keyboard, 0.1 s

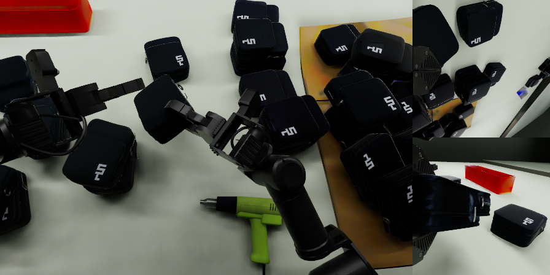R -87 618 333, -74 40 54, 39 91 -14, 72. L -163 511 355, 57 52 64, 76 -62 -17, 0. Camera 779, 0 92 39, 100 0 0

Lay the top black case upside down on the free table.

R> f1 w2 k1 e1 x40
